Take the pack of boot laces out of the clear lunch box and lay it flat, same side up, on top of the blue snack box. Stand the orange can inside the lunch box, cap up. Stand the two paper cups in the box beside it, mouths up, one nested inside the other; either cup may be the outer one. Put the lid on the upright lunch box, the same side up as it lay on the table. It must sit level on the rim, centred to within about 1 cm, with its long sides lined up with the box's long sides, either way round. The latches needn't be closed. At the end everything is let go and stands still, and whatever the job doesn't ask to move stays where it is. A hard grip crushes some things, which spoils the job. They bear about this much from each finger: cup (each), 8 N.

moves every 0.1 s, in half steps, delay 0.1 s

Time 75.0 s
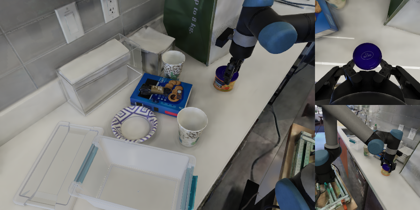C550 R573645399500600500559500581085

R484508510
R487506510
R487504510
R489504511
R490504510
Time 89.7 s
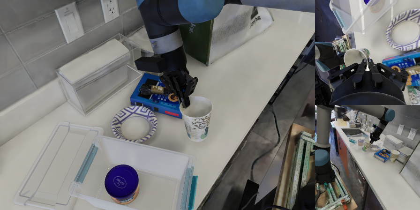C550 R522619344531589467438545564007

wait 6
R495492493
R491482488
R488474486
R488472486500498500500
R487470484
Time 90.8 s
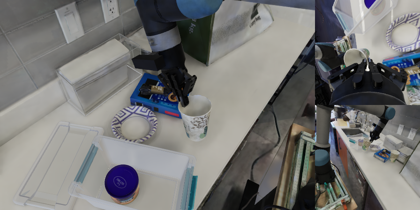C550 R521616343531589467438545564007

R488470483
R490470484500498500500
R491476485
R491474485
R490474484
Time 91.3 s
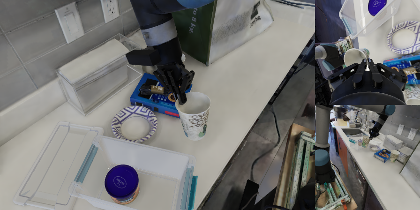C550 R518610339532589468437545563007

R490470484502498501500
R488470483
R490470484
R488470483502498501500
R491478488
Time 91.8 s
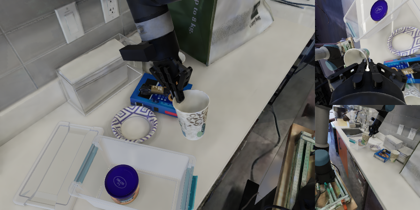C550 R516604336532589469436545563007

R491480485
R490478484499498502500
R486474479
R490482484
R488486483
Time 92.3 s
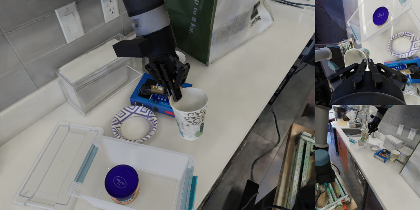C550 R514599333532590469435544561007

R486488479500498500500
R481484475
R488490483
R486494482500498500500
R485496478
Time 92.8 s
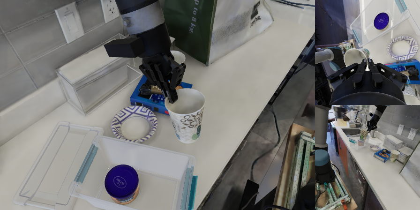C550 R511597329532590470434544561007

R479494471
R485496480
R485498480502498501500
R485500478
R479500471
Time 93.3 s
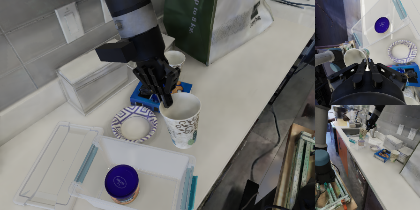C550 R507596324533590471433544560007

R479500471500498500500
R478502473
R480502474
R485502480
R485500480499498502500
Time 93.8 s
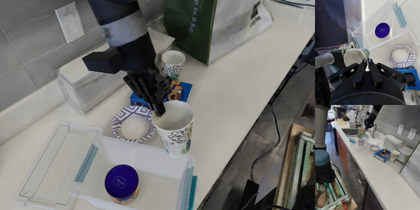C550 R503596318533590472432543560007

R485500478
R481502472
R479502471500498500500
R478502473
R478500473
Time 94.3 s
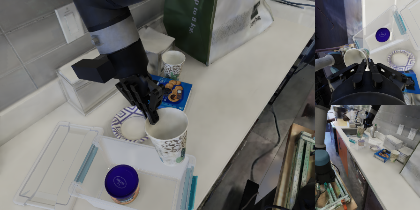C550 R500596313533590472431543558007

R478502473500498500500
R483502476
R483502476
R484502475
R479502471502498501500
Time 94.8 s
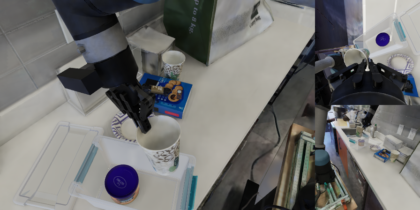C550 R496596307533590473431543558007

R483504476
R485506480
R488508483
R490512484499498502500
R491514488
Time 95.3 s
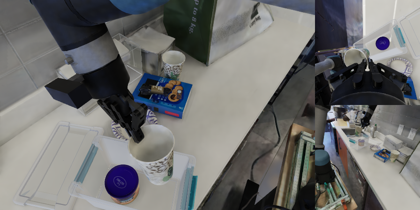C550 R492596302533591474430542557007

R495518491500498503500
R497522490503500502500
R499528492505500504500
R502530494
R504532495503500505500
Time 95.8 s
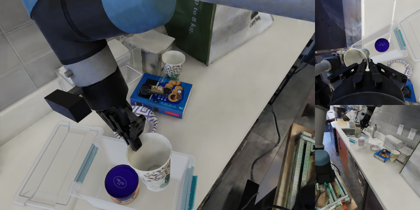C550 R491601301531592475429540557007

R507532495
R507532495503500505500
R505522497
R504522495503500505500
R504524495
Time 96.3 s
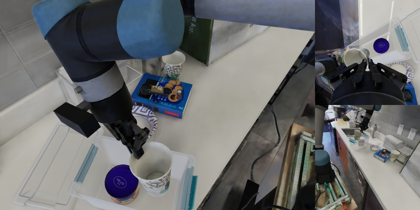C550 R492608300529593477428537558007

R505532497503500505500
R505530497
R505530497503500505500
R507530495503500505500
R507532495505500507500
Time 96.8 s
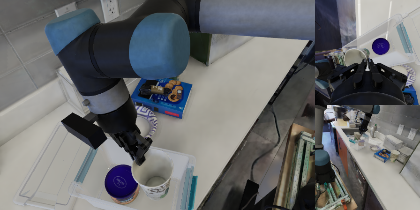C550 R493615299526594479426533559007

R505526497
R504524498
R504526498503500502500
R505532497505500504500
R505532497505500507500
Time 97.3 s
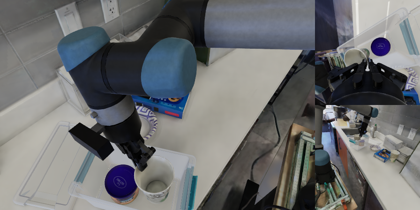C550 R493622299523595481426530560007

R505532497503500505500
R504530498503500505500
R502528497
R502520497
R501516498
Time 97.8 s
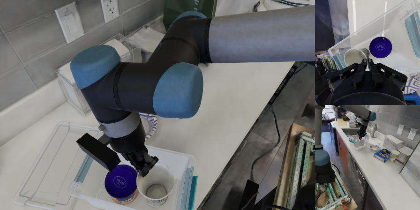C550 R494629298520597484425526561007

R503508500502500501509
R503504500500500500509
R500488500500500500508
R496478502
R493470505
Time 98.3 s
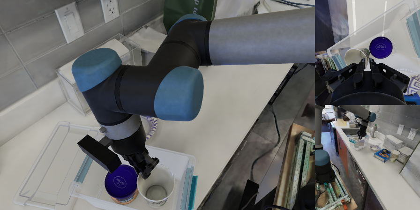C550 R494629298520597484425525561016

R495470506
R496468505500500500505
R496466505500500500505
R498462503502500501505
R498462503
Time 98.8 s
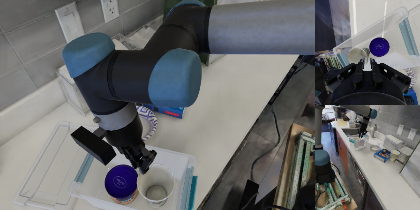C550 R493623299520597484425526561021

R498462503
R498464503
R498462503
R500470503
R500482503
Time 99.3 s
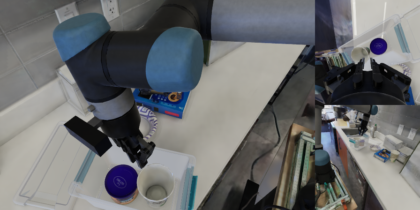C550 R492615300520597484425525561021

R502494501
R500496503
R500496503
hold
hold
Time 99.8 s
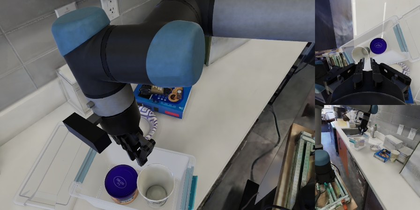C550 R492614300520597484425525561021

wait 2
R495502522502506501500
R490512581510526503500
R488524667521554506500
R499534744531580509500
R525538795534596512500
R526528699522566507500
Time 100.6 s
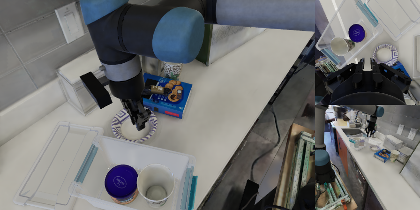C550 R491617332510599493450511586021

R549528706523570506500
R573526721528576507500
R567524693523568506500
R575520661518558506500
R573518637516552505500
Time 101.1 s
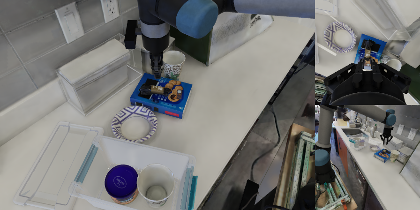C550 R503621379504599510504490599021

R578518638516552505500
R537514560507522501500
R510512513
R501512498
R500510497
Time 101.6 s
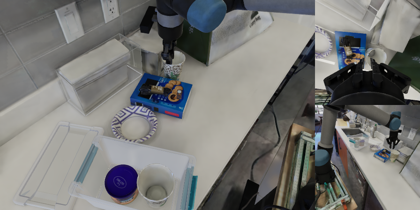C550 R514622398504598517527482595021

R500510497
R500506497
R500504500
hold
hold
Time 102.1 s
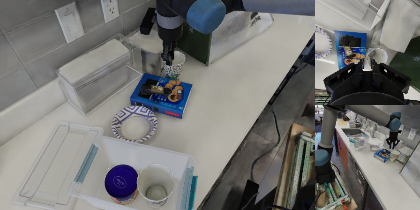C550 R514623398505598517527483595021

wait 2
R504504501
R507510501
R506514502
R503512502
R502512504
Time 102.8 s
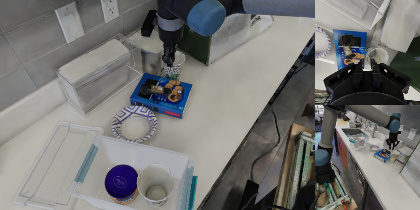C550 R514625398505598517527483595021

R503512502
R503514502
R503514502
R503522505
R504528508
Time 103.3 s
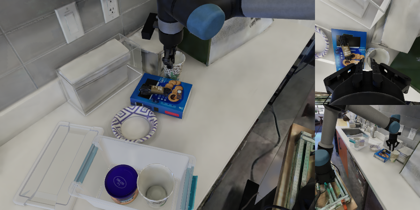C550 R514627398505598517527483595021

R503526505
R502520504
R502510501500500500486
R502504501500500500486
R502500501506500499487
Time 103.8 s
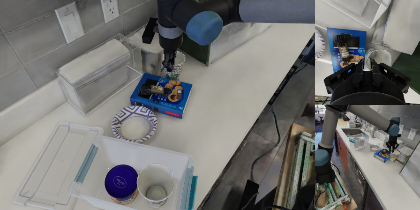C550 R515631399505598517527483595014

R502500501512500497500
R502500501519500495500
R502498501519502495500
R502490501519502495500
R500482500519500495500
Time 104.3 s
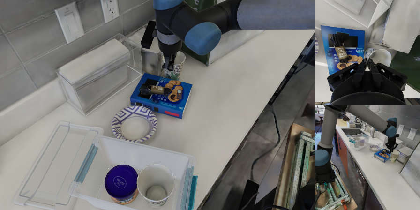C550 R515632400508596527527472592007

R500478500519498495500
R500478500519500495500
R500470500514500498500
R500464500511500499500
R500460500507500501500
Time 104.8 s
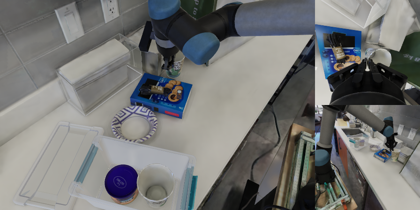C550 R515628400512591539525459588007

R500460500506500499500
R500458500506500499500
R499458502506500499500
R497470500
R497482500
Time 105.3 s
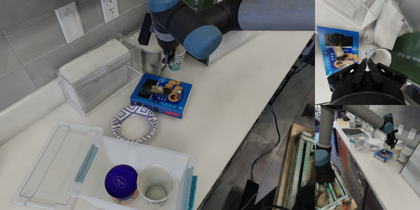C550 R515621400513590542525456586007

R498490499
R500490500
R500490500
R500494500
hold
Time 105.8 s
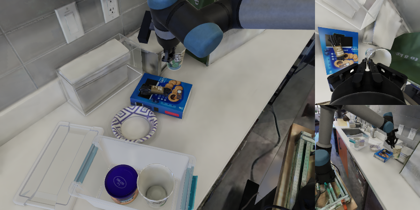C550 R515620400513589543525455586007

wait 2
R497492490502506501500
R495484481502512501500
R494478475500516500500
R494478475500516500500
R494480475500518500500
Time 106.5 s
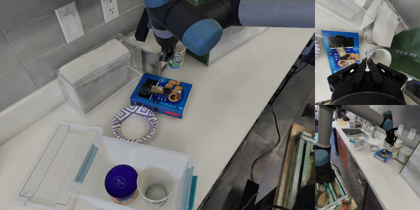C550 R514617397515589542531455584007

R496486482500512500500
R496486482500512500500
R496486479500512500500
R493480474500518500500
R494480475500518500500
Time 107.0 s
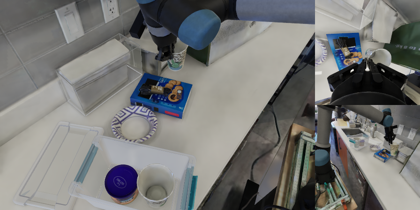C550 R513613392520589541540455580007

R494480475500518500500
R496488482500512500500
R496486482500512500500
R495486481500512500500
R494480475500516500500
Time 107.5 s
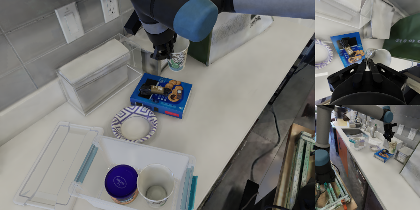C550 R512609387524589538549455574007

R494482475499516502500
R494482475497518500500
R495488481498512499500
R495488481500512500500
R496490479500512500500
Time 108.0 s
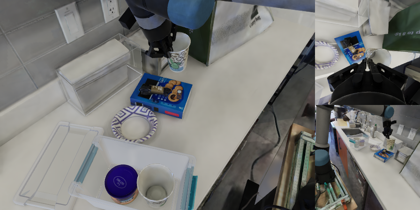C550 R511604382528589535558455568007

R494484475500518500500
R493484474498518499500
R492488478498514499500
R493490477497514500500
R494492475500514500500
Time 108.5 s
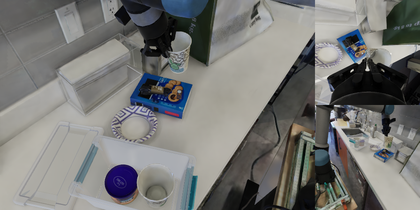C550 R510600377532589531566455561007

R492492471500518500500
R493496479498512499500
R493496479497514500500
R493498477498514499500
R491498470500518500500
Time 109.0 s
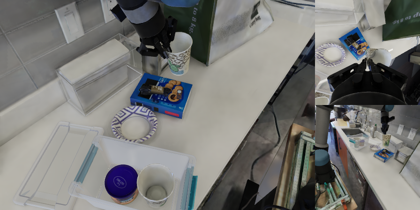C550 R509597371535590527572456553007

R493500479498512499500
R493502479498514499500
R491502475498514499500
R490502467500518500500
R493504477497512500500
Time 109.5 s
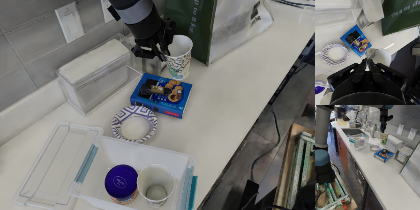C550 R508595366538590523578456544007

R495506478498512499500
R491508475498514499500
R490508467498518499500
R489508469497518500500
R492508468497518500500
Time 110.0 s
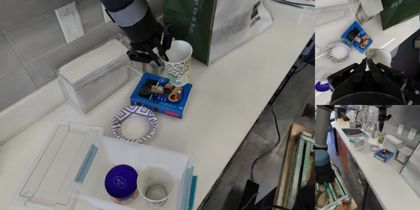C550 R506595359540590518583456535007

R492508468500518500500
R490508467498518499500
R490506467498516499500
R490506467498516499500
R493508477498512499500
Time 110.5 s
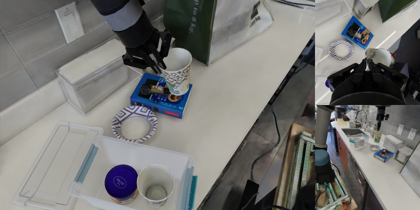C550 R505595352542590513587456523007

R492508478498512499500
R491508475498514499500
R490506467500518500500
R490508467500518500500
R490508467497516500500
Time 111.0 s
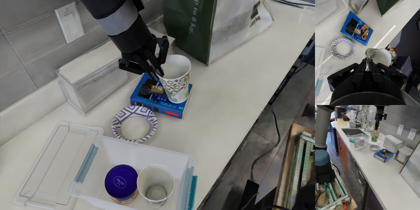C550 R503595346543590508589457513007

R492508478498510499500
R492506478498512499500
R491506475498514499500
R490506467498518499500
R490508467498518499500
